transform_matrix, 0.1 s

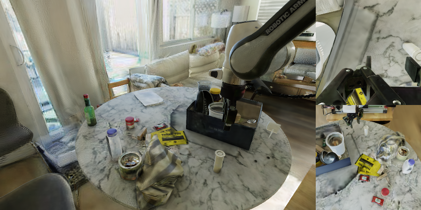R 397 -12 158, 0 1 -100, -63 78 0, 57. Camera 111 525 526, 71 -54 -46, -62 -79 -2
matrix: -0.776 -0.631 -0.001 0.397 -0.631 0.776 0.006 -0.012 -0.003 0.005 -1.000 0.158; gripper: 0.057

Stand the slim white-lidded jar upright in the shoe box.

matrix: -0.779 -0.627 0.002 0.382 -0.627 0.779 0.005 0.016 -0.005 0.002 -1.000 0.150; gripper: 0.056
